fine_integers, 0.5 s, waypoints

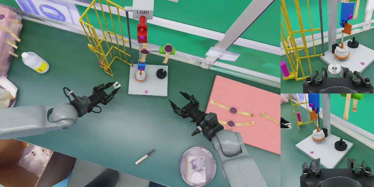R 530 -237 115, 50 65 -57, 79 -61 0, 64. L 511 45 94, 76 -42 -50, -49 -87 0, 34. Camera 295 -137 997, 23 7 -97, 28 -96 0
53028,-23708,11546,-22186,-10902,-11593,6406,51058,4531,9435,24412,-6398,14101,3370

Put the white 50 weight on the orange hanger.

53044,-23708,11584,-22203,-10901,-11598,6484,55947,-1732,10623,24082,-6909,13847,0
